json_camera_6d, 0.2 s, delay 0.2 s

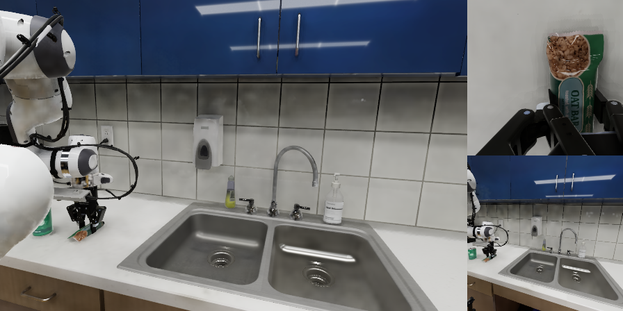R -536 273 839, -4 99 15, -99 -5 9, 38. Camera 432, 3 -99 -15
{"arm": {"position": [-0.536, 0.273, 0.839], "rotation": [-0.098, 0.149, -0.984, -0.994, -0.052, 0.091], "gripper": 0.038}}

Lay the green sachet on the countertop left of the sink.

{"arm": {"position": [-0.536, 0.272, 0.838], "rotation": [-0.091, 0.149, -0.985, -0.995, -0.052, 0.084], "gripper": 0.078}}
